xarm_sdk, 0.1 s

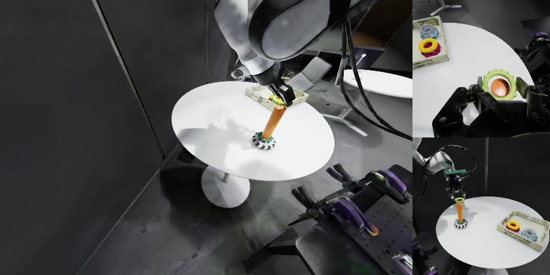R 525 96 221, -19 -68 -71, -96 26 1, 66. Camera 278 509 437, 63 -29 -72, -42 -91 1
arm.set_servo_cartesian([524.6, 96.2, 220.5, 179.5, -45.1, -104.9])
arm.set_gripper_position(638)

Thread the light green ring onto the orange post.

arm.set_servo_cartesian([516.8, 94.3, 217.3, 180.2, -45.3, -104.8])
arm.set_gripper_position(248)
